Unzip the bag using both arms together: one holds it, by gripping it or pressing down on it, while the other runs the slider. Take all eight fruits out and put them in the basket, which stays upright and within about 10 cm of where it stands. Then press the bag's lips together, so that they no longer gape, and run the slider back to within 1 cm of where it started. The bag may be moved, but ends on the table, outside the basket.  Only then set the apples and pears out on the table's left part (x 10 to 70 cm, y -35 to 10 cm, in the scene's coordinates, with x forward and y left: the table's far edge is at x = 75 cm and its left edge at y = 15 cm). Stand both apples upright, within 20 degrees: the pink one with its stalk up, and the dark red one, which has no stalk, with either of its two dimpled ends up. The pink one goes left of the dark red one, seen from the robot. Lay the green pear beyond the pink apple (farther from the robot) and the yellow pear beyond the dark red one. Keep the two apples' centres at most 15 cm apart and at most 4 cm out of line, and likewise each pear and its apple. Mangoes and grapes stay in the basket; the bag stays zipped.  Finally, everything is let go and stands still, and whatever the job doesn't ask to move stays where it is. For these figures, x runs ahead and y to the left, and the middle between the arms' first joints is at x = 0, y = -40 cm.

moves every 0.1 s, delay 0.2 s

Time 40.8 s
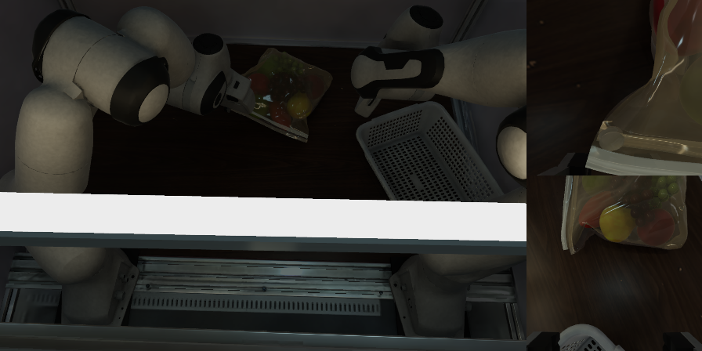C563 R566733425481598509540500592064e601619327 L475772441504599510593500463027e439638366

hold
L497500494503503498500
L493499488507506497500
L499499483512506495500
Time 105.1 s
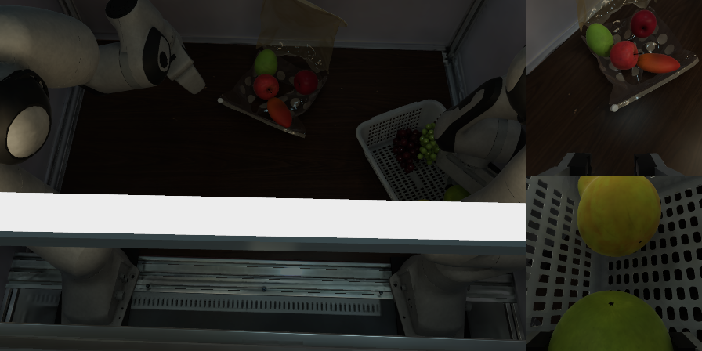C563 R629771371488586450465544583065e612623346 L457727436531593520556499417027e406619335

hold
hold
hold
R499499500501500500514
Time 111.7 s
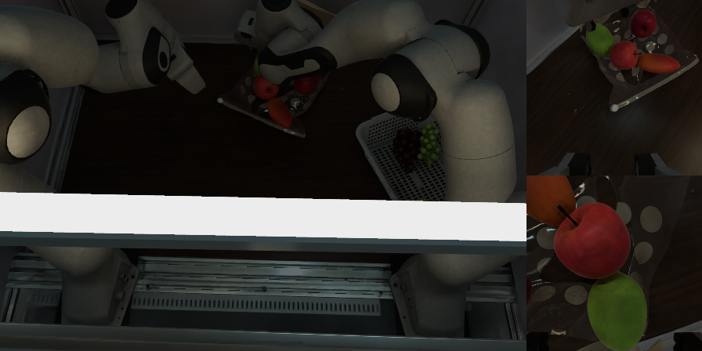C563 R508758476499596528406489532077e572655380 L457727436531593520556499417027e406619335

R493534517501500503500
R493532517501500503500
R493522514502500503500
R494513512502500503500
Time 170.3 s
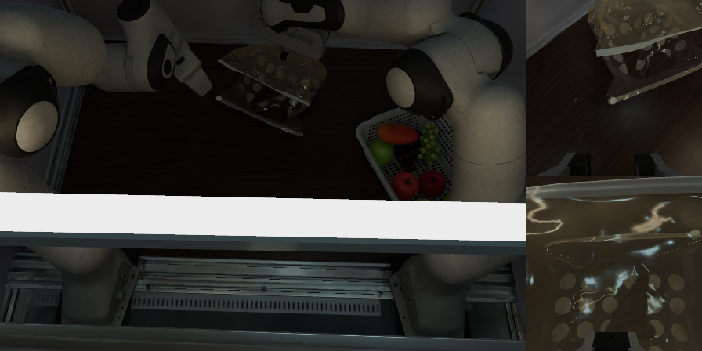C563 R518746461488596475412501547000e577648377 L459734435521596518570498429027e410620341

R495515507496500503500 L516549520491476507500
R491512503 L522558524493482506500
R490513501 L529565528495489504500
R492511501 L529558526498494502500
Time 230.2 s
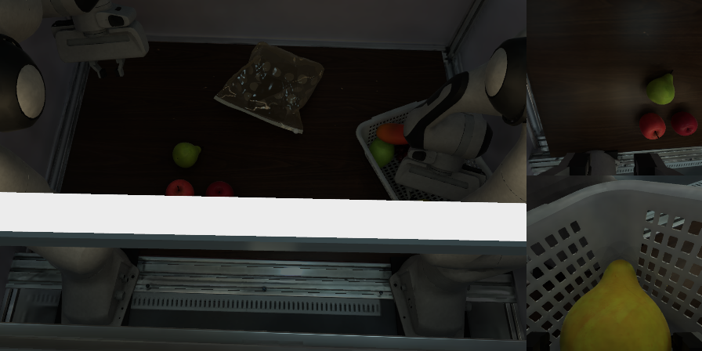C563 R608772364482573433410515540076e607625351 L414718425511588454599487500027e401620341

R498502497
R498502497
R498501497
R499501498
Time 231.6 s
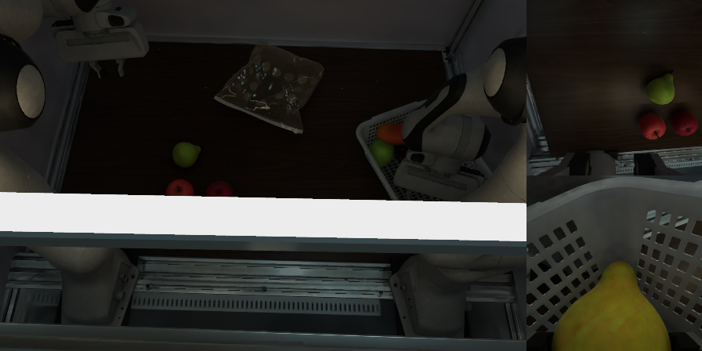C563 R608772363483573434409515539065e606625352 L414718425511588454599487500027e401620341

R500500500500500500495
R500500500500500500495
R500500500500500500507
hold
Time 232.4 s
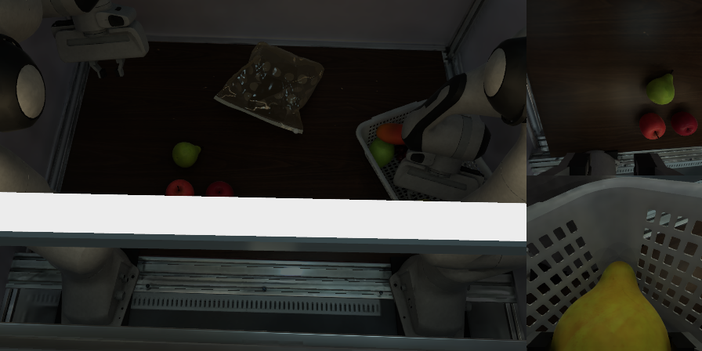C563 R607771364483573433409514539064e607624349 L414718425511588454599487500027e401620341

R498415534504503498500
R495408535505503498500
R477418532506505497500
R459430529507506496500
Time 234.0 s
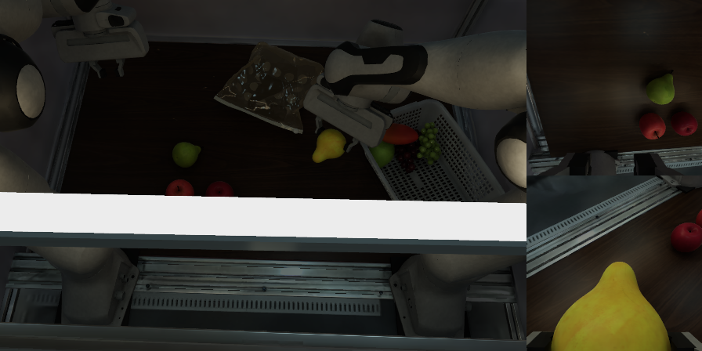C563 R538735393472587459422504562064e597620330 L414718425511588454599487500027e401620341

R412500527504509497500
R411500527504510497500
R412507527505510497500
R414514527506510496500
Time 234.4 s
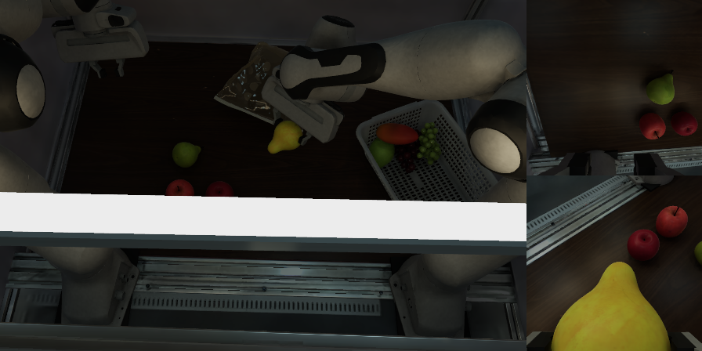C563 R511735399470589466428502569064e588623339 L414718425511588454599487500027e401620341

R426535523505508495500
R436553518504506495500
R452568514503505496500
R463575512503504497500
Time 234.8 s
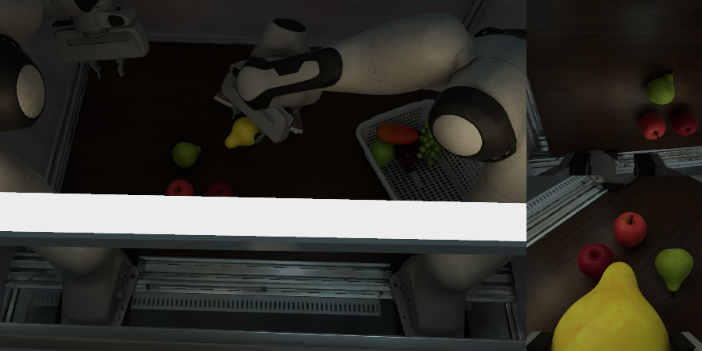C563 R488742402470592473434500575064e577630351 L414718425511588454599487500027e401620341

R474565511503503498500
R480552511503502498500
R484534511502502499500
R487522511
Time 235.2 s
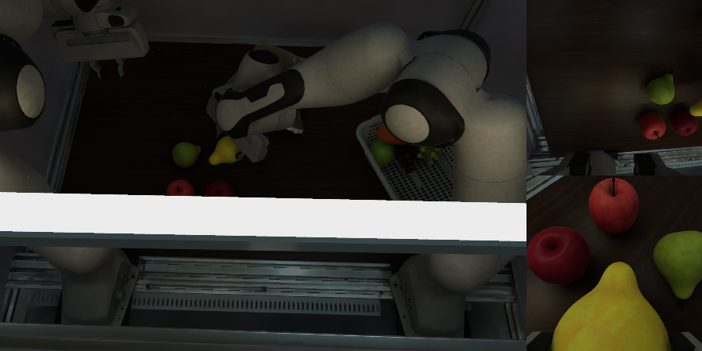C563 R481766402472593475436501577064e566641361 L414718425511588454599487500027e401620341

R489513511
R491508510
R492503510
R493498510
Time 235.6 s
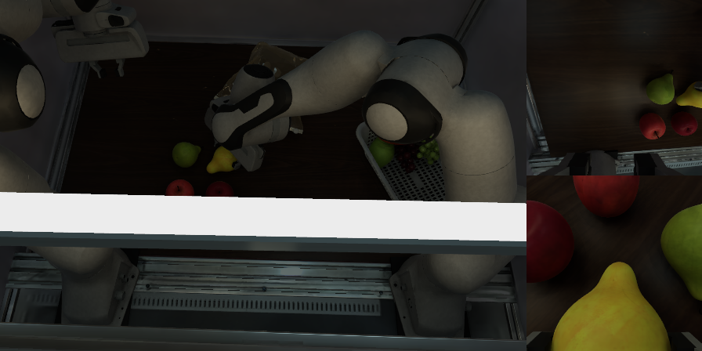C563 R479774402472593475437502578064e562647365 L414718425511588454599487500027e401620341

R494496510
R494495510
R495495510
R495496510
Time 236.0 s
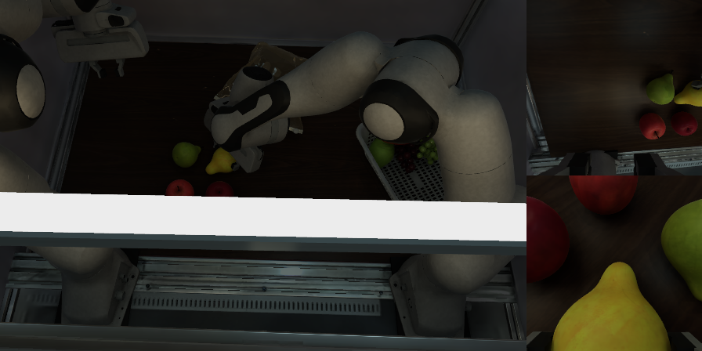C563 R478774402472593475437501578064e561648365 L414718425511588454599487500027e401620341

R496496509
R498498506
R500499504
R502500503
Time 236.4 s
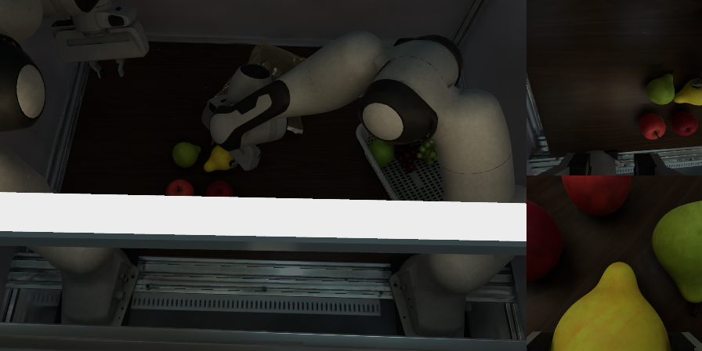C563 R477773403472593477437500578064e561648366 L414718425511588454599487500027e401620341

R502500502
R502499501
hold
hold
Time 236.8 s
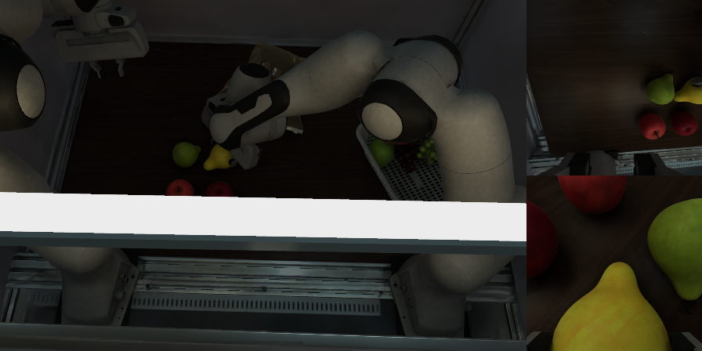C563 R477773404472593477437500578064e561649366 L414718425511588454599487500027e401620341

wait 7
R501499499500499500515
R501499499500499500515
R501499499500499500509
hold
hold
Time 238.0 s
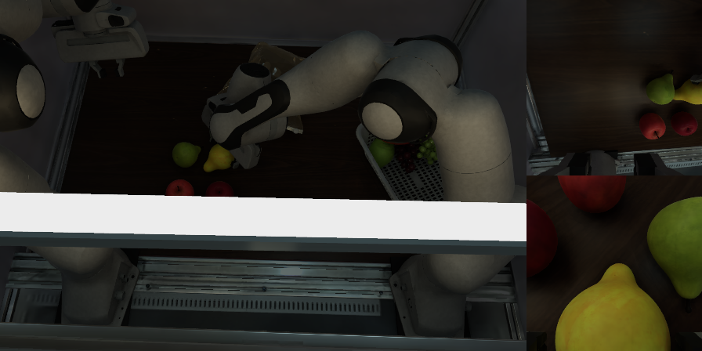C563 R477773404472593477437500578078e561649366 L414718425511588454599487500027e401620341

hold
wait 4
R505485503
R509471507
R515455510
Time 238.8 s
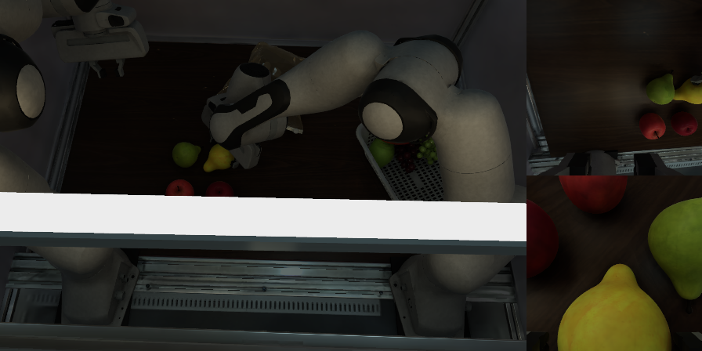C563 R477773404472593477437500577077e562647365 L414718425511588454599487500027e401620341

R521445511
R531438507503505496500
R539436503505509493500
R545437497507513490500
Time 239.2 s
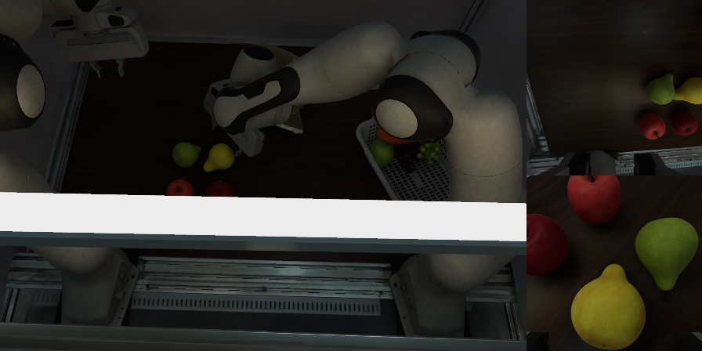C563 R481759409472593477437500577077e568640361 L414718425511588454599487500027e401620341

R547439494507514489500
R541450492506513491500
R533461492505511493500
R521478492504508495500
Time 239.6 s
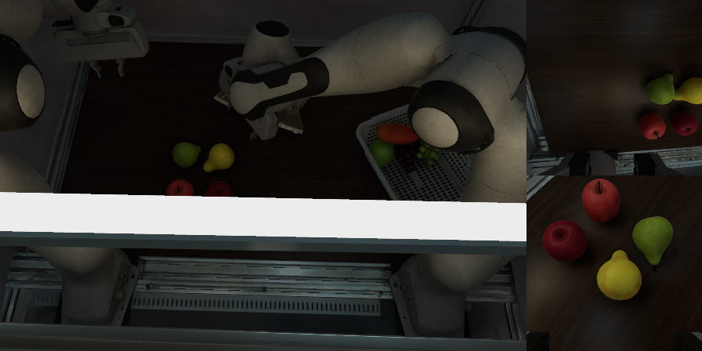C563 R493740410479597485445501584077e576630351 L414718425511588454599487500027e401620341

R512492493502505497500
R505500494501504498500
R501503496500503499500
R500503498
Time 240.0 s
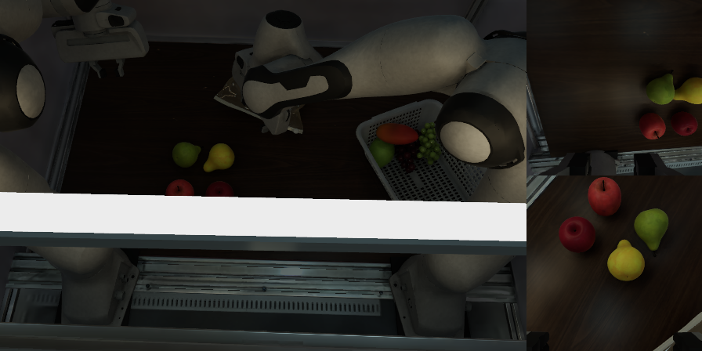C563 R498734408482598489449500586077e581626344 L414718425511588454599487500027e401620341

R499501499
R498501499
R498501499
hold
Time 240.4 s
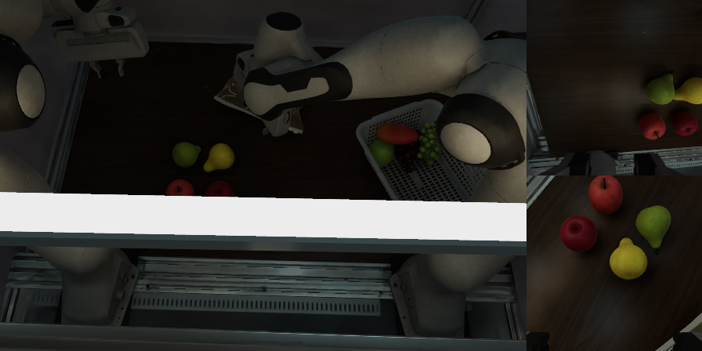C563 R498735408482598489451501587077e581625344 L414718425511588454599487500027e401620341

hold
hold
hold
hold
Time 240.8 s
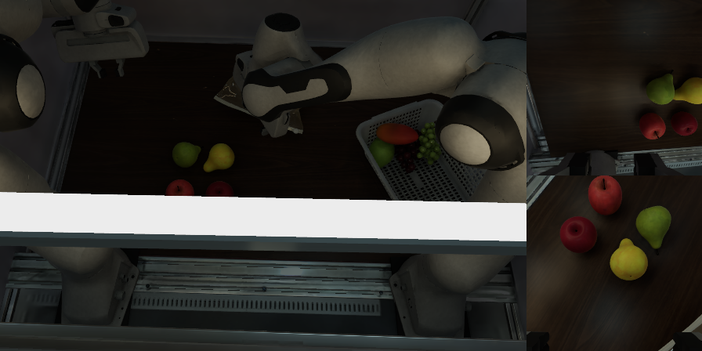C563 R498735408482598489451501587077e581625344 L414718425511588454599487500027e401620341

hold
hold
hold
hold
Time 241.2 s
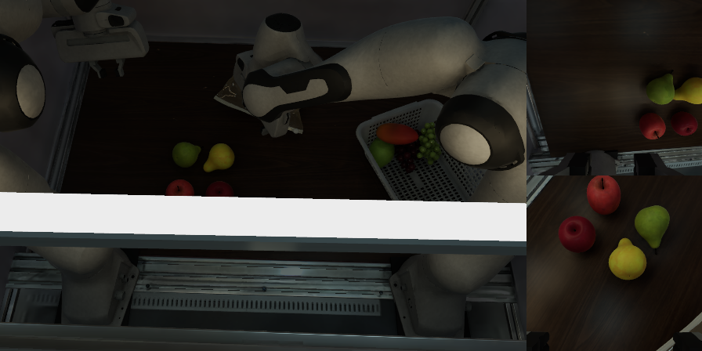C563 R498735408482598490451500587077e581625344 L414718425511588454599487500027e401620341

hold
hold
hold
hold
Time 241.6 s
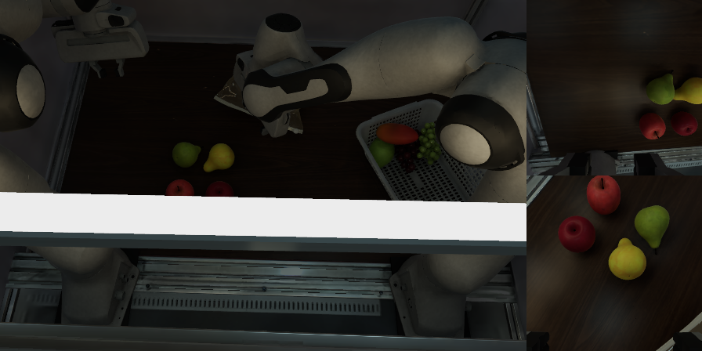C563 R498735408482598490451500587077e581625344 L414718425511588454599487500027e401620341

hold
hold
hold
hold
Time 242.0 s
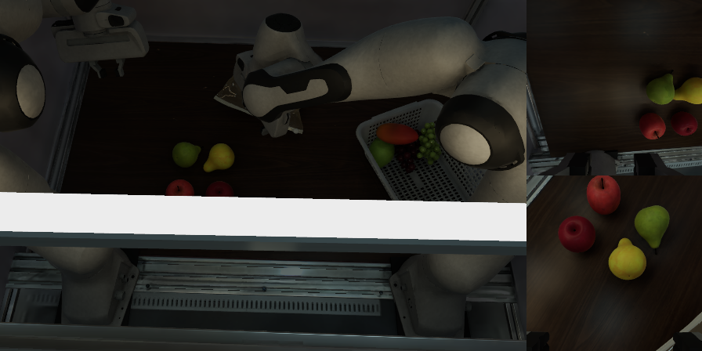C563 R498735408482598490451500587077e581625344 L414718425511588454599487500027e401620341

done
